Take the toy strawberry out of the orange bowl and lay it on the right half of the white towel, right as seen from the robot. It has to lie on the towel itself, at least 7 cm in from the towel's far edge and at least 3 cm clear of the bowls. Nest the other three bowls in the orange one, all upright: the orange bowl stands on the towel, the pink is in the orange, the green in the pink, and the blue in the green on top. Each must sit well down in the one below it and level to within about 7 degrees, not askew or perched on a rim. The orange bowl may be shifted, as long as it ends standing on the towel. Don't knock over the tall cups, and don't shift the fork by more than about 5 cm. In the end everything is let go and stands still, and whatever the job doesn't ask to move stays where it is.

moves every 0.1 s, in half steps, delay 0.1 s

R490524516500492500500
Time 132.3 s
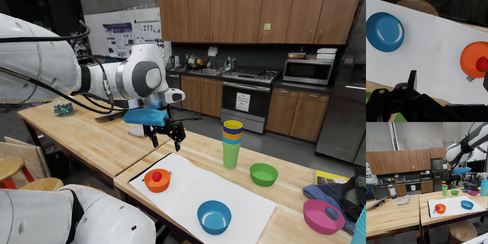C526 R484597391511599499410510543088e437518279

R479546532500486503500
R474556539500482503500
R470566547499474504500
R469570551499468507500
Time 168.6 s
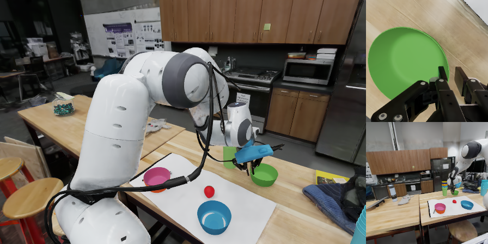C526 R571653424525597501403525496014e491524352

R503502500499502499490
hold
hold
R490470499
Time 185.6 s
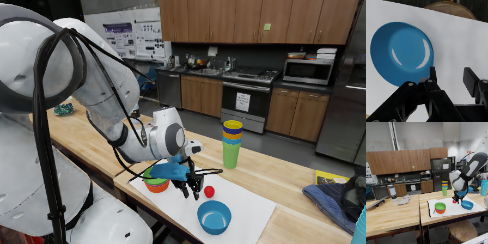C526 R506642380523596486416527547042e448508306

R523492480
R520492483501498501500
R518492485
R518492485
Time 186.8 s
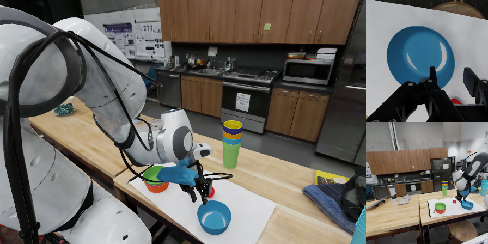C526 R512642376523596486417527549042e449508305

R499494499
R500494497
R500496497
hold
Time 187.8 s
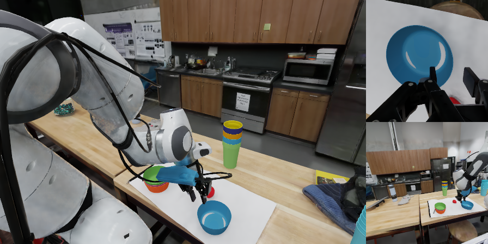C526 R511642376523596487416527547042e449508303

R503566503
R503566503
R503558508500506503500
R504542510501506501500
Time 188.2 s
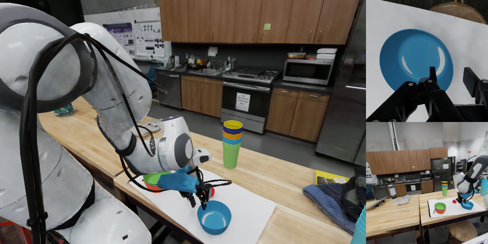C526 R511648375524596487415527545042e452507308

R503528511501506501500
R504518513501506499500
R504512513501506499500
R507510513501506499460
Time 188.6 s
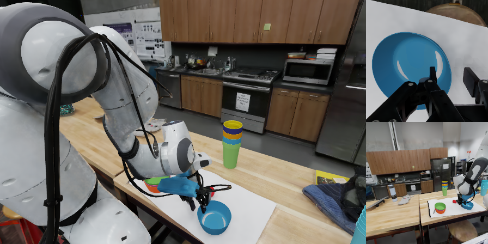C526 R511652375523596487415526545042e455507312

R507510513501506499460
R507510510501504499462
R506508509500504500471
R503506506500502500481
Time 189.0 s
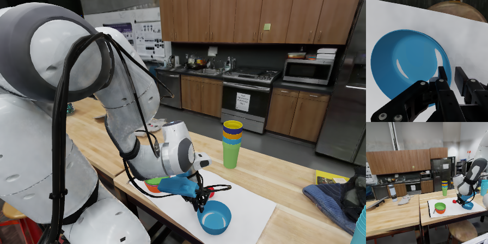C526 R511653376523596487416527547014e455507314

R500502503500502500490
hold
hold
R490468504
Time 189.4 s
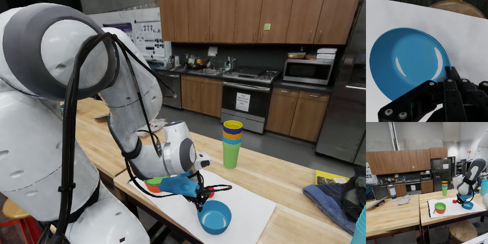C526 R512653377523596487416527548002e456507315

R484436510
R480412514
R476398515e447512392
R477418506e458512406
R480446497501496504497
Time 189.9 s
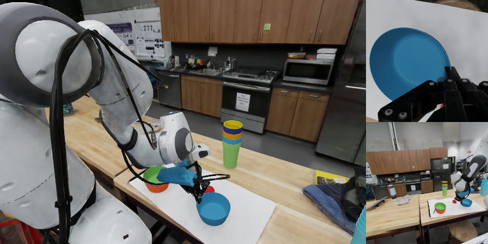C526 R511644380525596486418529549002e452507310

R483470489501496507497
R485484487500496508497
R483490486500496508497
R482490487499496507497
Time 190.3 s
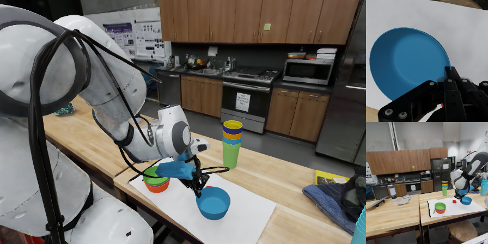C526 R511640380525596487418529549002e450508304

R484490490500496506497
R487492493
R493496493
R497500497
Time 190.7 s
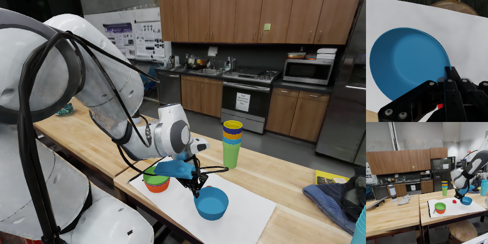C526 R509639379523596487416526548002e450508302

R500502497
hold
hold
R503502503
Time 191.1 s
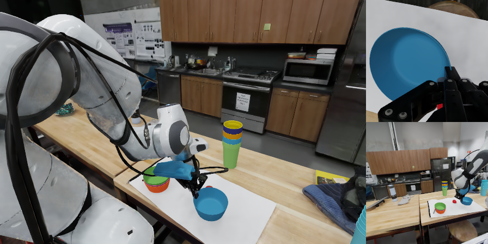C526 R508639379523597487416526547002e449509300

R503502503
R503502503
R503502503
R503502503
R503502503
R499478507
R496456510
R476444524
R456440538
R438452551
R428466558
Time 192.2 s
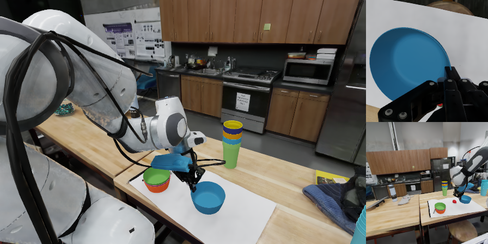C526 R505633382522597487416525547002e448509298

R428478558
R426488559
R426496562497506497497
R429500562496506499497
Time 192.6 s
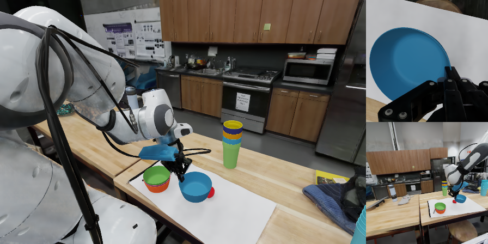C526 R494630391523597489415525546002e448509298

R428504563496506499497
R425504566496506499497
R426504565496506499497
R425504566496506499497
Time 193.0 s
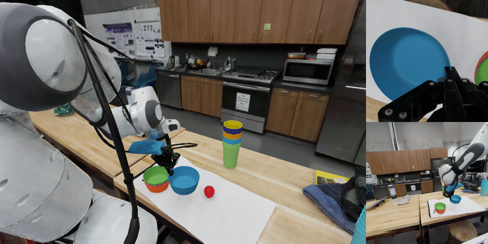C526 R484630399523597489415525546002e449508304

R423504568497506500497
R425506566497508500497
R425506566494508500497
R425506566494506500497
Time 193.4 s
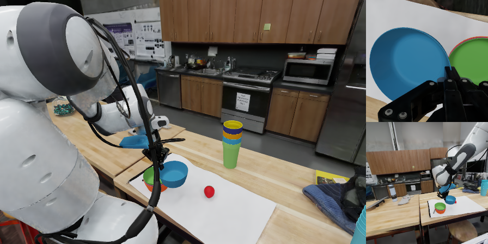C526 R473630408523597489415525546002e451507311

R428506563494506500497
R443506548497506500497
R452506542497506500497
R459504535496506499497
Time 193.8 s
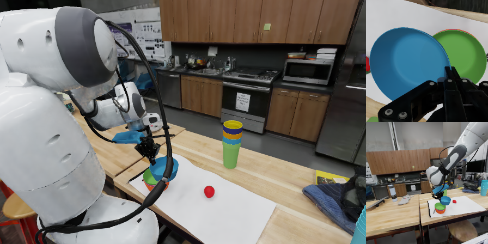C526 R464630416522597489415525546002e452507320

R462502532497506497497
R465502530497506497497
R469502525497506497497
R474502523497506497497
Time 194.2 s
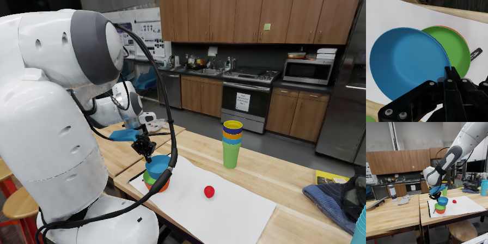C526 R459631420522597488415525546002e453508324

R477500520497506497497
R479500518499504496497
R480500517499504496497
R482500515499504496497
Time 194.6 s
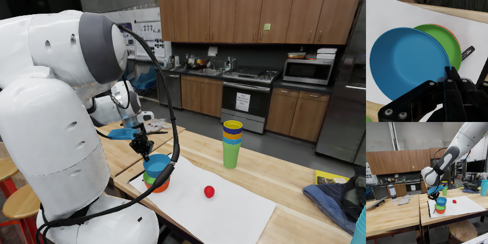C526 R456631423521597488415524546002e454508327

R486500511497504494497
R491500508497504494497
R494500506497504494497
R497500506500504494497
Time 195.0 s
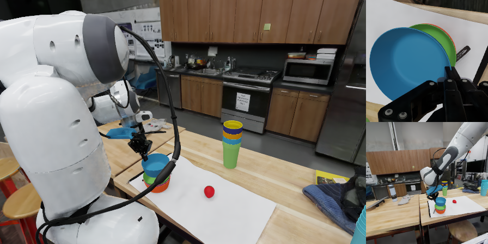C526 R455631424521597487415524546002e454508328

R497500506500504494497
R499500504500504494497
R499500504500504494497
hold
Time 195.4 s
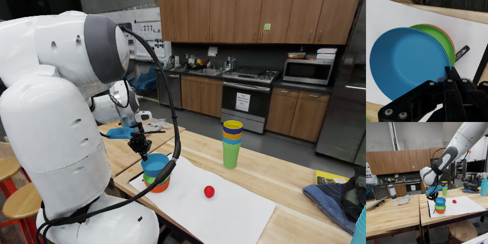C526 R454631424521597487416525547002e454508329

hold
hold
R503530500
R500560500
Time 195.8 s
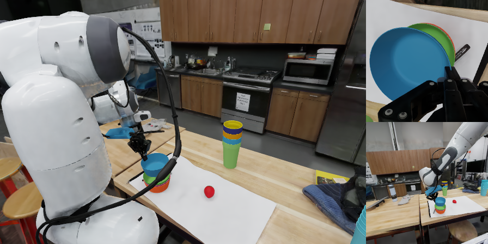C526 R454631425523596487416526548002e454509330

R500564500
R497566500
R497560500
R500546500
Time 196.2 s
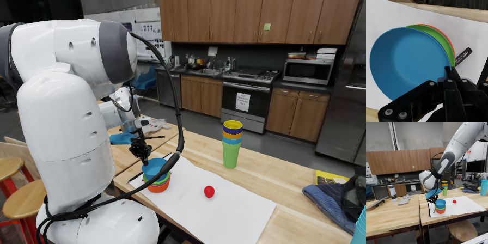C526 R454639425524596485417528548002e455510335

R501536499
R501522499
R503514497
R503508497
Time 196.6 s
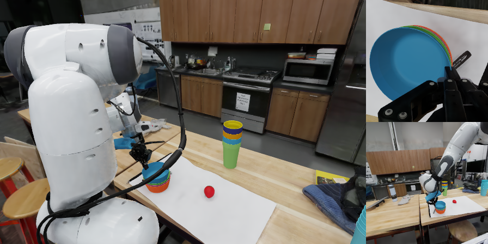C526 R454643425524596485417528548002e457511339

R504506499
R504506499504498501517
R504506499504498501517
R504506496504498501516
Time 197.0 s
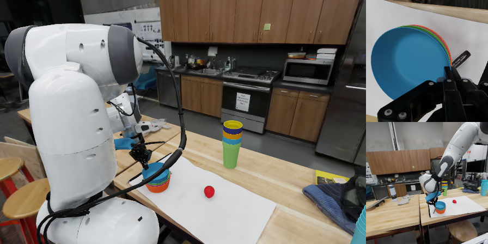C526 R453644425524596485417528548008e457511339

R506504494501500501506
R499462499501500501540
R489418503500500500540
R482376501500500500540
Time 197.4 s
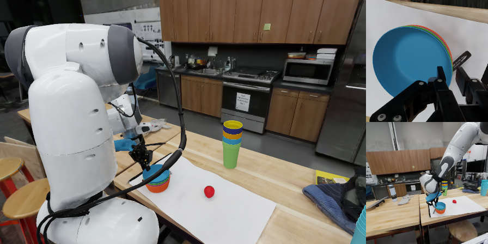C526 R454644425523596487417527548027e456511338

R475348491499498501540
R472350486497496503540
R472364477496496504538
R476410479494496506529
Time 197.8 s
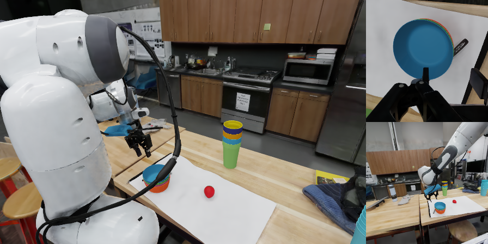C526 R453625426525596489418527550063e453508328

R479448482493496507520
R480478486493496507511
R480490489491498508500
R480494489491498508500
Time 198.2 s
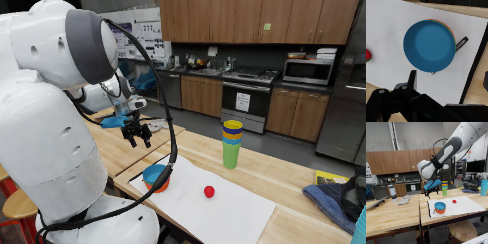C526 R453617425526596490418528550088e451507322

R480494489491498508500
R483492494494496506500
R489492500
R493494501
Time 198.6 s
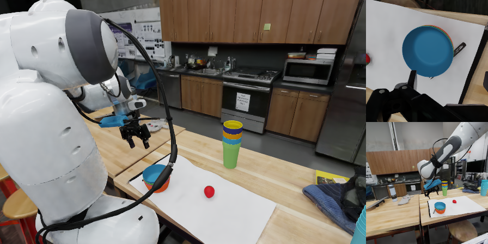C526 R451617424523596487416527548088e451507322

R497498500
hold
hold
hold
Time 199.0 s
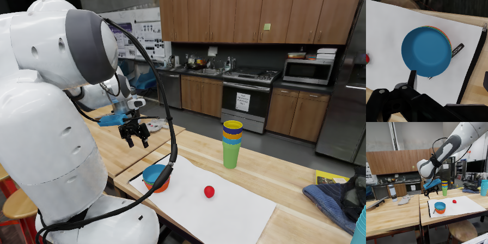C526 R450616424523596487416527547088e451507322

hold
hold
hold
hold
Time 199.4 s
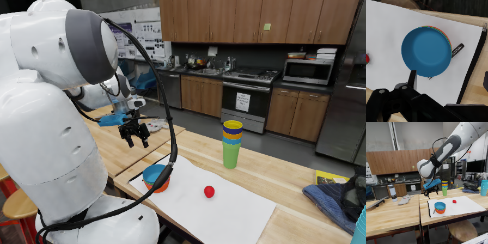C526 R450616424523596487416527547088e451507322

hold
hold
hold
hold
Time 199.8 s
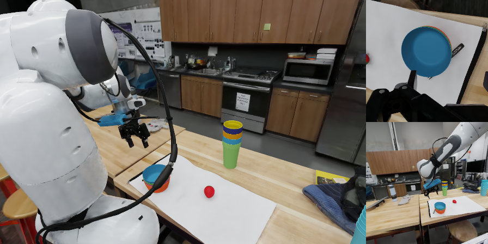C526 R450616424523596487416527547088e451507322

hold
hold
hold
hold
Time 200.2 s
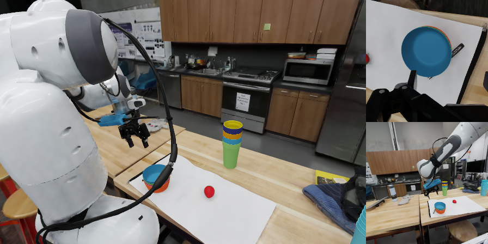C526 R450616424523596487416527547088e451507322

done
